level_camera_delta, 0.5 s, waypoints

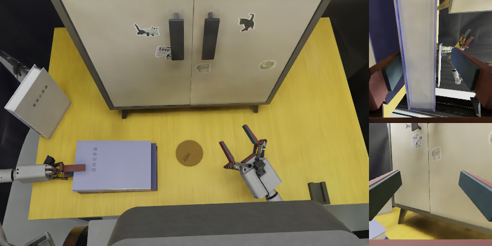R 135 809 298, -54 -36 76, 81 3 59, 77. L -329 986 235, 97 20 12, 20 -98 0, 59. Camera 1076, 0 93 38, 100 0 0

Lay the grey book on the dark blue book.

R500500500500500500501 L478501499498499537516
